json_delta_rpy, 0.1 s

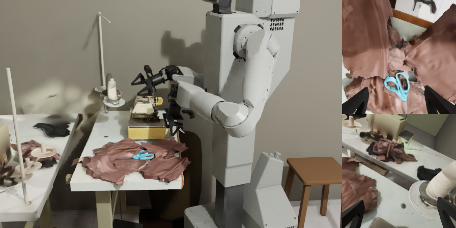R 447 -258 293, 95 -2 -32, 9 -94 33, 89. L 356 18 151, 13 -17 -98, 4 99 -17, 68. Camera 971 1694 886, -32 -88 -34, -94 35 0

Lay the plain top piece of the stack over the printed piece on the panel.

{"left": {"position": {"x": 1.1, "y": 9.1, "z": 6.4}, "rotation": {"roll": -0.7, "pitch": 0.6, "yaw": 0.4}, "grip": 1.00}}
